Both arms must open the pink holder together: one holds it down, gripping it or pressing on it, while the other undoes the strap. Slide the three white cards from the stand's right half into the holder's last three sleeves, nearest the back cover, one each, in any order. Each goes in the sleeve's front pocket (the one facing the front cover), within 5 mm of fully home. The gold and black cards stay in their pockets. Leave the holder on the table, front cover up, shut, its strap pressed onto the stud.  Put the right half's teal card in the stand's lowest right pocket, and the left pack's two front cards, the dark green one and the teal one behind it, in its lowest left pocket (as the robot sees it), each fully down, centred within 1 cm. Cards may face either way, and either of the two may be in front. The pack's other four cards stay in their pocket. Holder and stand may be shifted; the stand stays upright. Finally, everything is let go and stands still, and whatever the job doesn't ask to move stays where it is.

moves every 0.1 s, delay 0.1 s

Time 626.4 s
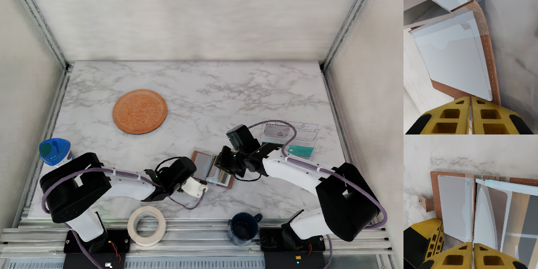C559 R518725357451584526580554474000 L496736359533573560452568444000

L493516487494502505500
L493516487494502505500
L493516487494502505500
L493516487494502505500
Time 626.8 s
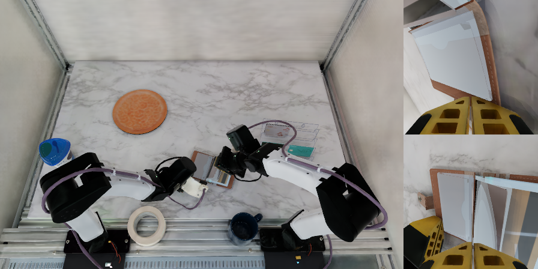C559 R518725356451584525580554474000 L496736359533573560452568444000

L493516487494502505500
R499499502 L493516487494502505500
R498499502 L493516487494502505500
R498500502 L493516487494502505500
R497500502 L493516487494502505500
R498500502 L493516487494502505500
R498501502 L493516487494502505500
R498502501 L493516487494502505500
R498503501 L493516487494502505500
R498503501 L493516487494502505500
R498504501 L493516487494502505500
R498504501 L493516487494502505500
R498504501 L493516487494502505500
R498504501 L493516487494502505500
R498503501 L493516487494502505500
R499503501 L493516487494502505500
R499503502 L493516487494502505500
R500503502 L493516487494502505500
R500502502 L493516487494502505500
R501502501 L493516487494502505500
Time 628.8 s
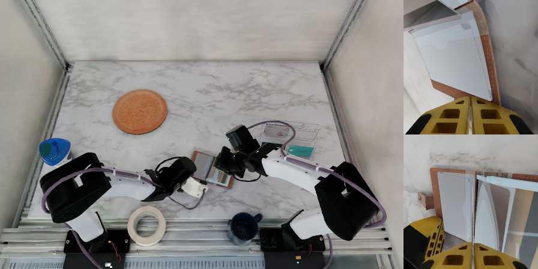C559 R518725356451584524580555474000 L496736359533573560452568444000

L493516487494502505500
L493516487494502505500
L493516487494502505500
L493516487494502505500
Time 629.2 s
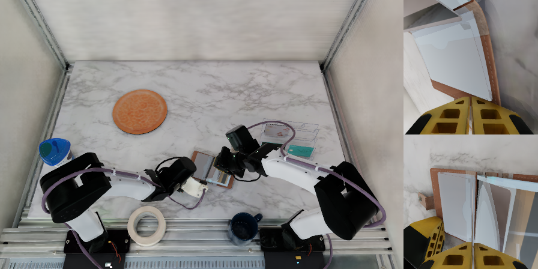C559 R517726356450583524579555474000 L496736359533573560452568444000

L493516487494502505500
L493516487494502505500
L493516487494502505500
R501502500 L493516487494502505500
L493516487494502505500
R500502500 L493516487494502505500
L493516487494502505500
R500501500 L493516487494502505500
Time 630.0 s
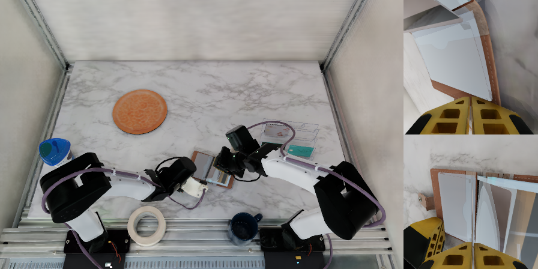C559 R517726356450583525579555474000 L496736359533573560452568444000

R500501500 L493516487494502505500
R499501500 L493516487494502505500
L493516487494502505500
L493516487494502505500
R499500500 L493516487494502505500
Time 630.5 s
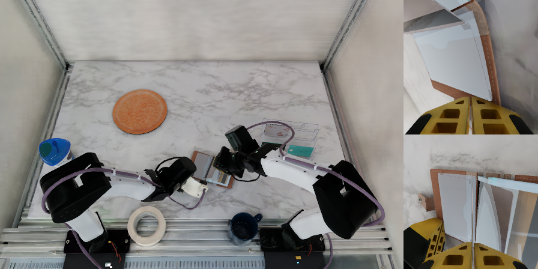C559 R517726357450583525579555474000 L496736359533573560452568444000

L493516487494502505500
R499499500 L493516487494502505500
R498499500 L493516487494502505500
L493516487494502505500
L493516487494502505500
L493516487494502505500
L493516487494502505500
L493516487494502505500
L493516487494502505500
L493516487494502505500
L493516487494502505500
R498499501 L493516487494502505500
R498499501 L493516487494502505500
R497499501 L493516487494502505500
R497499501 L493516487494502505500
R497499501 L493516487494502505500
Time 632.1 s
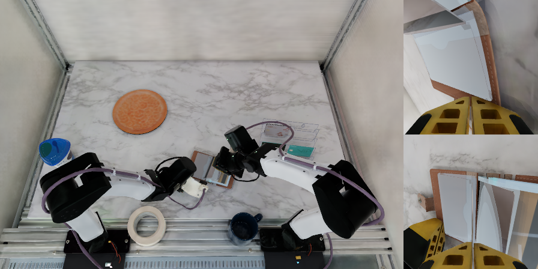C559 R517726357451583525579555474000 L496736359533573560452568444000

R497500501 L493516487494502505500
R497500501 L493516487494502505500
R496500501 L493516487494502505500
R497500501 L493516487494502505500
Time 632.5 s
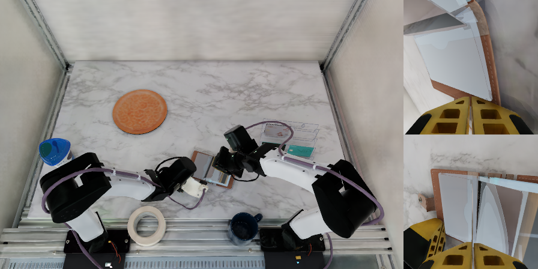C559 R516726357451583525579555474000 L496736359533573560452568444000

R497500501 L493516487494502505500
R497500501 L493516487494502505500
R497500501 L493516487494502505500
R498499501 L493516487494502505500
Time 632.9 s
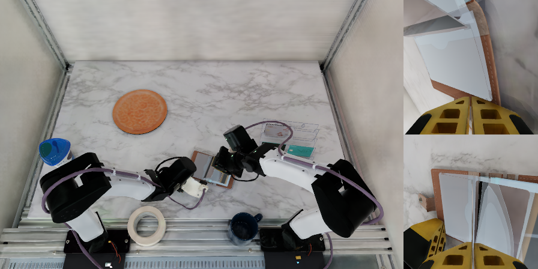C559 R516726357451583525580555474000 L496736359533573560452568444000

R498499501 L493516487494502505500
R498499501 L493516487494502505500
R498499501 L493516487494502505500
R498499501 L493516487494502505500
R499499501 L493516487494502505500
R499499500 L493516487494502505500
R500498500 L493516487494502505500
R499498500499500498500 L493516487494502505500
R499498501499500496500 L493516487494502505500
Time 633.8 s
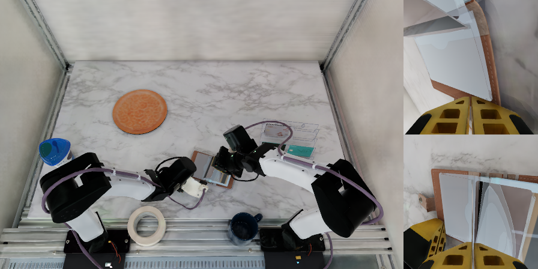C559 R516726357451584525580555474000 L496736359533573560452568444000

R498497501498500495500 L493516487494502505500
R499498501498500495500 L493516487494502505500
R499498501498500495500 L493516487494502505500
R499498500498500494500 L493516487494502505500
